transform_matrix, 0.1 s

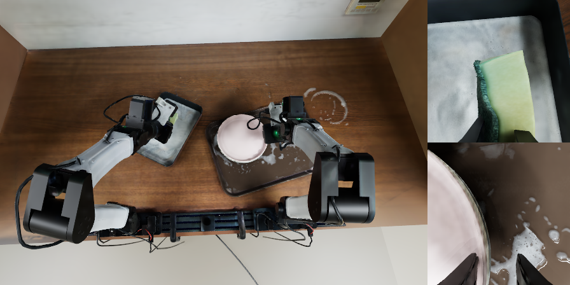R 297 -232 37, 34 17 -92, 17 -98 -12, 29. L 327 129 74, 50 -32 -81, -54 -84 0, 18. Camera -44 -24 843, 36 -1 -93, -4 -100 -1
right matrix: 0.923 0.169 0.345 0.297 0.114 -0.978 0.175 -0.232 0.367 -0.122 -0.922 0.037; gripper: 0.029
left matrix: 0.678 -0.542 0.496 0.327 -0.435 -0.840 -0.324 0.129 0.592 0.004 -0.806 0.074; gripper: 0.018

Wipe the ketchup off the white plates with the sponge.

right matrix: 0.926 0.153 0.347 0.295 0.111 -0.984 0.136 -0.276 0.362 -0.087 -0.928 0.037
left matrix: 0.719 -0.489 0.494 0.333 -0.403 -0.872 -0.278 0.141 0.567 0.001 -0.824 0.039; gripper: 0.011
